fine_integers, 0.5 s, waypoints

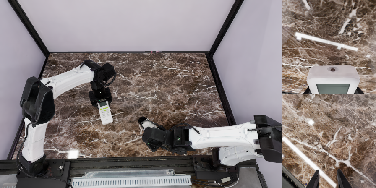R 120 -91 85, 42 37 -83, 67 -74 1, 25. L 292 139 69, -21 -4 -98, 30 -95 -3, 54. Camera -114 -30 838, 52 -3 -85, -3 -100 2
12030,-9096,8536,-26402,-10136,-8063,2471,29157,13915,6870,30800,4806,-3442,5430

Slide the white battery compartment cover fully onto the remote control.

12030,-9097,8536,-26402,-10136,-8062,2368,31677,21133,7418,31417,1052,-3067,3800
